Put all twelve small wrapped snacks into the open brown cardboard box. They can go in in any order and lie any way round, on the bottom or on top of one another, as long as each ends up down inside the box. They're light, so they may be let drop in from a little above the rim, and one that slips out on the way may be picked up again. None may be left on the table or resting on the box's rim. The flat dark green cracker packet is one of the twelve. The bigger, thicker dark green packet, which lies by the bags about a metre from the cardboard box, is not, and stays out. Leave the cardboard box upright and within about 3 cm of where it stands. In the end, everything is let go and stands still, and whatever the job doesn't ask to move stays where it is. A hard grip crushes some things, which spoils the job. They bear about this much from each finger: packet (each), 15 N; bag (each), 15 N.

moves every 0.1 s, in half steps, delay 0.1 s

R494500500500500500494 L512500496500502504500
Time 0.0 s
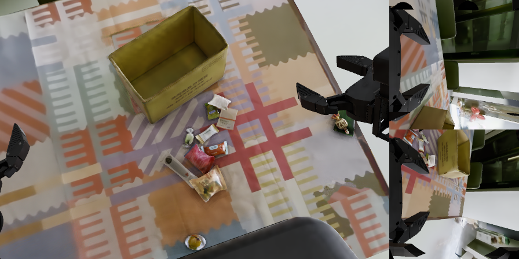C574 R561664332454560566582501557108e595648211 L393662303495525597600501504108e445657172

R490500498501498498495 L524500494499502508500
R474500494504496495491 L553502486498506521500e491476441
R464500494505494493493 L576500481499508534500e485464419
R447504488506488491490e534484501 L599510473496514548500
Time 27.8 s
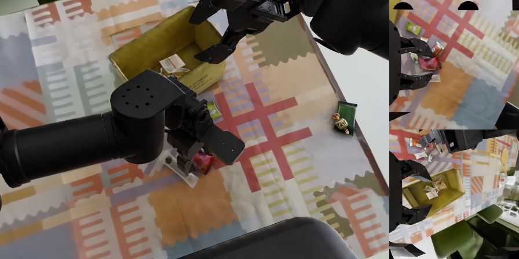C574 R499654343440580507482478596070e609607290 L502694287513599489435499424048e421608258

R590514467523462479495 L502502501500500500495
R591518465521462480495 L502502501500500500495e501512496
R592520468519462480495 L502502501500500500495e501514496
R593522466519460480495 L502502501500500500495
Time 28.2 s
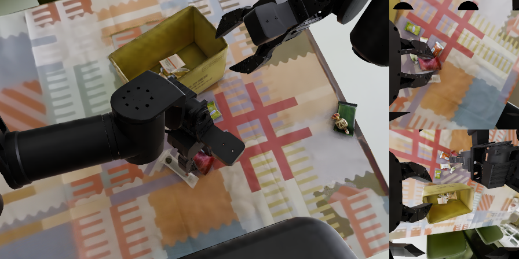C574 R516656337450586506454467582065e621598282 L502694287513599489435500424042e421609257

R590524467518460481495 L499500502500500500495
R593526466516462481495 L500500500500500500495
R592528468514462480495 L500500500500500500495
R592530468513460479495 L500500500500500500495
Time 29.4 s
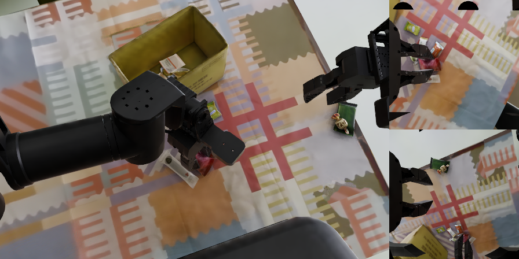C574 R569673317484599502401484497048e634581267 L502694287513598489435500424030e421610257

R574546471501458486500 L500498500
R569546472500460483500 L500494500
R553540476499468487500 L500476500e495502496
R539536479497474490500 L500458500e493496497
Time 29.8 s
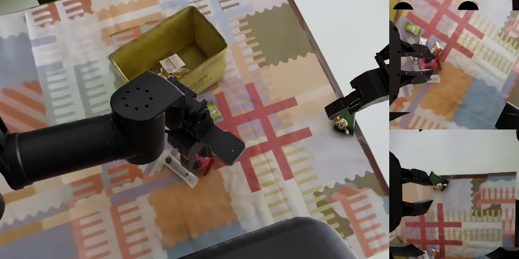C574 R584682312495600501405496468045e634581267 L502693287513599488435499424030e421610257

R526526484498482493500 L504458501
R513516488498488495500 L502464501
R506508491497494497500 L500480500
R502504494 L502492501
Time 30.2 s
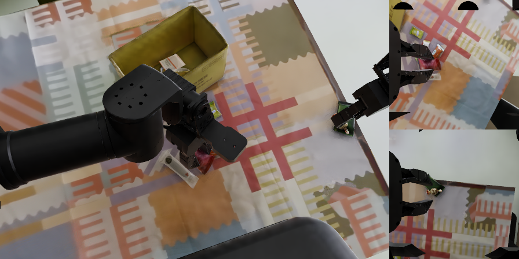C574 R588687310500600500410500457045e633583268 L502686287513598489435500424030e420609257

R503500497
R501500496
R501500496
R501500496
hold
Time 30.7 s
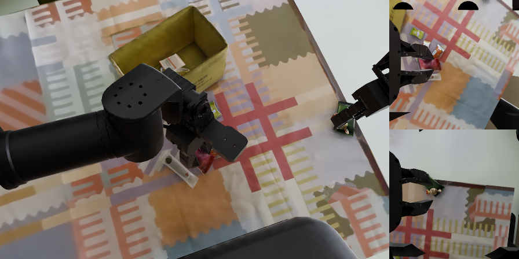C574 R589687310500600500410500457045e633583268 L502686287513598489435500424030e420608257

hold
hold
R504512500500492500495 L500492500
R508522501500486500495 L500484500
R504530500499488502495 L499468504503498499500
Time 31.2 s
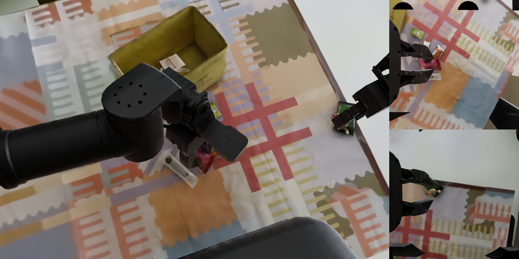C574 R589689310500600500411500454043e633584269 L502685287513598488435500424030e420608257

R503536499500492500495 L495456507
R503528499500496500495 L491438518505494498500
R499520497499498502495 L487426527508492497500
R502510501500500500495 L479418541511490494500
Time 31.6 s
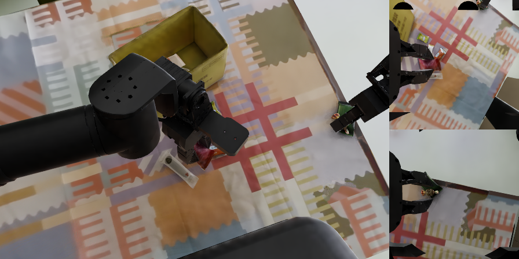C574 R590694310499600500414499449037e632586270 L501675289514599491437502422030e417604257

R501504498500500500495 L474416550514488493500
R500500500500500500495 L465424561514486493500
R500500500500500500495 L463432567512486492500
R502500501501500498495 L456446577512486492500
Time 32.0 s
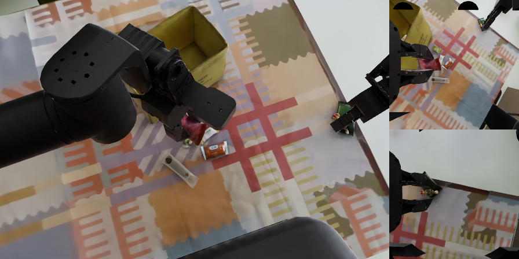C574 R590695310499600500414499449031e632586270 L495659299520598501444512418030e412597255

R500500500500500500495 L454454583512486492500
R498500499500500500495 L452468589512484492500
R502500501500500500495 L449478592512484492500e494512493
R498500499500500500495 L449490585509488493500e500516496
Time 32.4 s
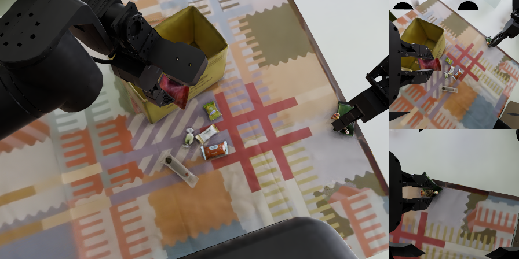C574 R590695310500600500414499449026e632586270 L486650316525596511453522414030e409595253

R502500501501500498495 L455500577506490491500
R500500500500500500495 L463504565507492494500
R498500499500500500495 L471506551503494497500
R500498500500500500508 L480506533
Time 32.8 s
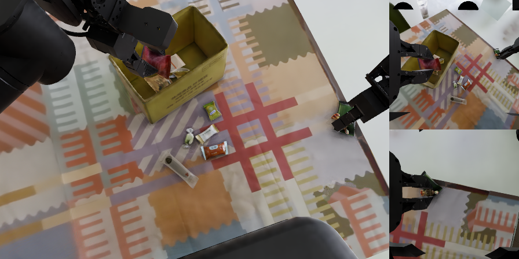C574 R590695310500600500414500449024e632586270 L478650330528594517460528413030e409597253

R500494500 L487504523503498499500
R500476500 L493502512
R499458502 L498502506
R502458507
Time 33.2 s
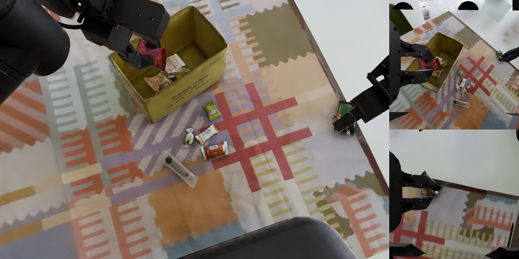C574 R590692309500600499414499449024e633585269 L476650334529594518461529413030e410597254

R502466505
R501480503
R501492503
hold
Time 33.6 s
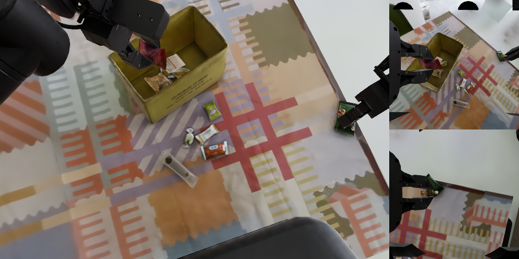C574 R590687310500600500414499449024e633583268 L476650334529594518461529413029e410597254

hold
L500500500500500500508
hold
hold
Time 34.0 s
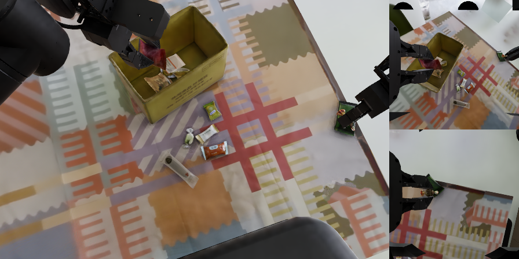C574 R590687310500600500414500449024e633583268 L476650334529594518461529413028e410597254

hold
hold
R497486501 L500500500500500500534
R495472502 L501500498500500500534
R471448514501506503500 L508500490501504503525
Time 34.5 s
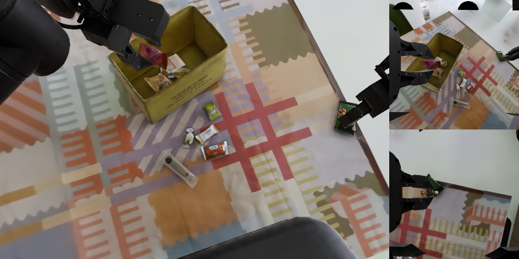C574 R589685310500600499414499449024e633583269 L476650334529594518461529413044e410597254

R450432523501512503500 L516502481500508504509
R416428538502516505500 L527508464501516509510
R391432543502520507500 L538512453504522512509
R375444545501524509500 L550526438504530517515
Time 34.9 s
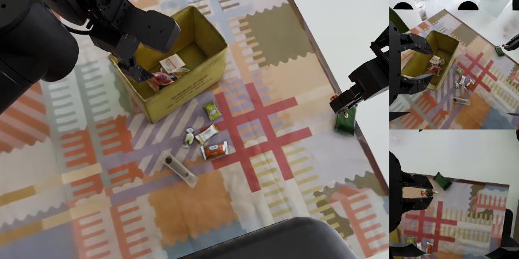C574 R577671315499600500409499458024e630587273 L480651330526595518453528417064e411597254

R372452546501526509500 L556536430503536519511
R368458545498528510500 L560548425502540518515
R366462546498528510500 L557554428501540520510
R366470546498528510500 L553564431501538520506
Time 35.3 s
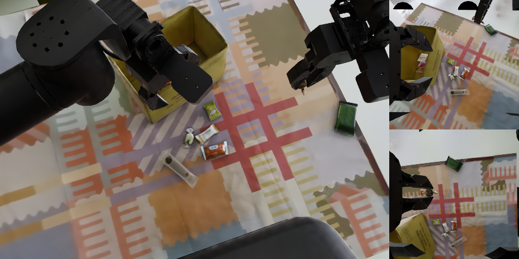C574 R552661324493600501403493478024e621597283 L491659317518597515430523432081e414598256

R362474544498528510500 L552568433501538520500e538528517
R364478545499528508500 L547574435499540519500e545532518
R364480545497528507500e413504556 L548576437495540517500
R364486545496526509500e407492556 L538578448495536517500
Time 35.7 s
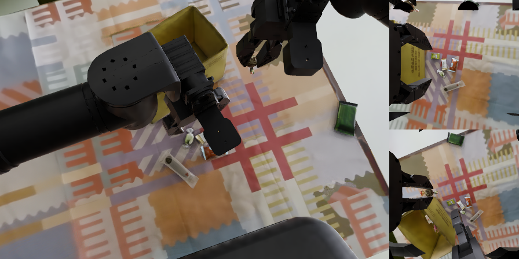C574 R524656334487599501401487500024e605605294 L502673304508599513411513456085e422602260

R366486550498522506500 L532578452498534516500
R381492541499516504500 L523566464497528514500
R394494533499514504500 L518556471496524511500
R430498524499510504500e444476521 L510538487497514507500e525524501
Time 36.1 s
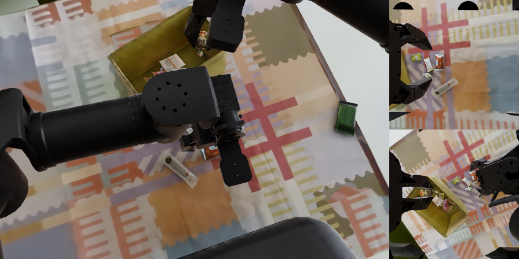C574 R499654343483599502403483515024e586604303 L509687295501600510403503477085e431606263

R455500515e468468515 L504526489499508504500e514526497
R487500510 L502510494
R495500502
hold
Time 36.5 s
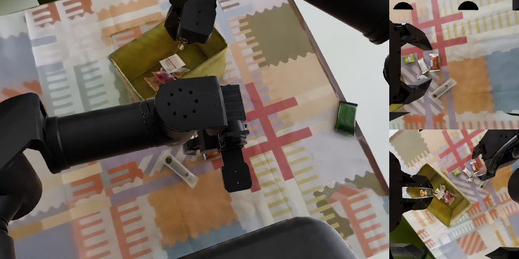C574 R491654346482598502403482518024e579601305 L510691294499600509402500483085e434610263

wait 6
L504514500500496500495
L509528499500492500495
L507538498499492502495
L502542501499494502495
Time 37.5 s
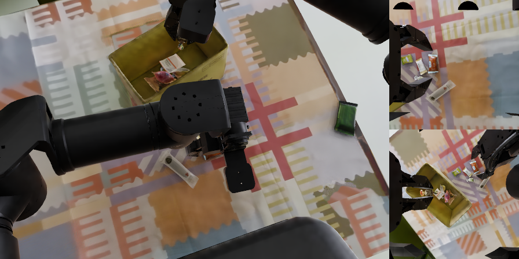C574 R491654346482598502403482518024e579601305 L511694294498600509402500480081e436611263

L499532502500498500495e504530489
L497520501500498500495e500526489
L498510499498498499495
L497504503500498500495
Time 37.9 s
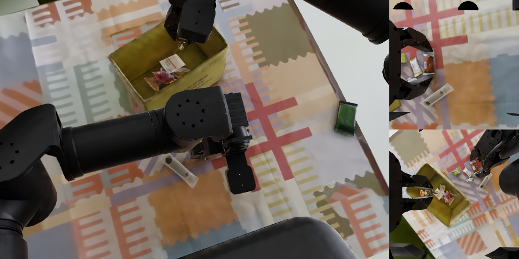C574 R491654346482598502403482518024e579601305 L511699293498600509402500479075e437616261

L497502503500498500495
L497500501500500500495
L497500501500500500495
L497502503500498500495
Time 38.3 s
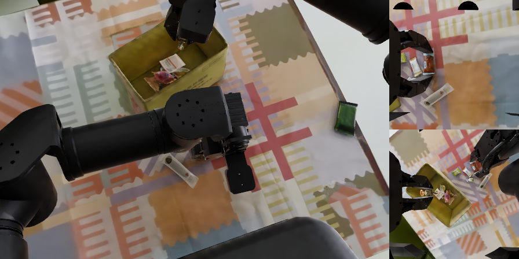C574 R491654346482598502403482518024e579601305 L511700293498600509402500479069e437616261

L499500502500498500495
L499500502500500500495
L500500500500500500495
L500500500500500500495
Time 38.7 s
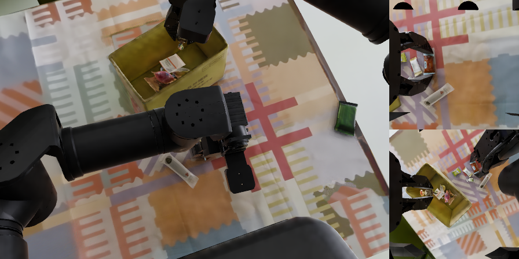C574 R491654346482598502403482518024e579601305 L511700294498600509402500478066e437616261

L500500500500500500508
hold
L500498500
L500494500
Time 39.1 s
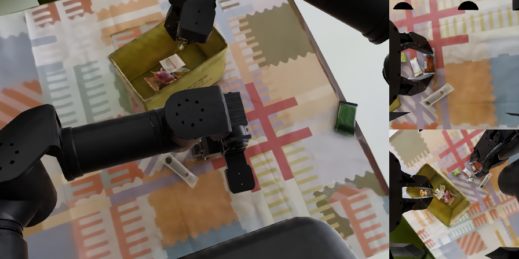C574 R491654346482598502403482518024e579601305 L511700294498600509402500478066e437616261

L500476500
L500458500
L501458503
L501466503e494496500
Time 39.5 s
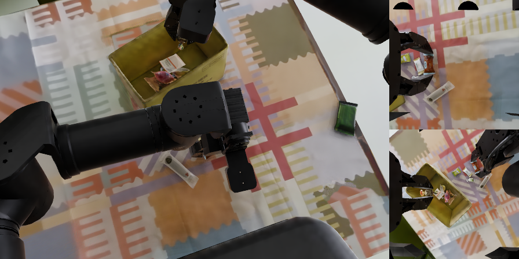C574 R491654346482598502403482518024e579601305 L511695294498600508402500478066e436614262

L500482500e496502499
L503494499
hold
hold
